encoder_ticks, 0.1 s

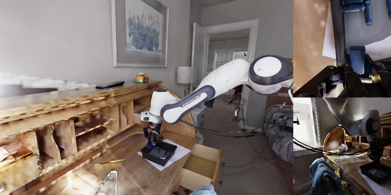R joints -13 49 31 -85 -33 137 -71, 749 152 79, 20 5 -98, -96 -19 -21, 28. Camera 165 670 537, 75 -63 -21, -64 -77 -1
1897,2603,2405,1084,1668,3607,1246,28

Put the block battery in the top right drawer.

1839,2475,2417,945,1726,3592,1335,0
